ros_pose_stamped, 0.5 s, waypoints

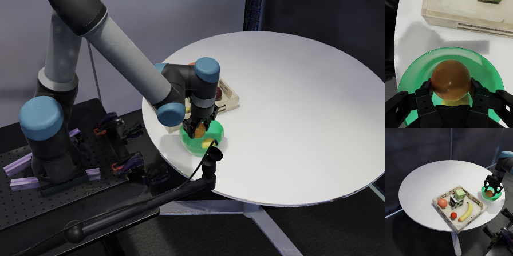R 466 -56 76, -3 13 -99, 98 19 0, 52. Camera -17 -952 1096, 32 63 -70, 89 -46 -1
pose: {position: {x: 0.4660, y: -0.0555, z: 0.0755}, orientation: {x: -0.636, y: -0.769, z: -0.040, w: 0.051}}
gripper: {position: 0.0525}

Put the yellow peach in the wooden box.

pose: {position: {x: 0.5596, y: 0.0528, z: 0.1410}, orientation: {x: -0.715, y: -0.699, z: -0.007, w: 0.009}}
gripper: {position: 0.0124}
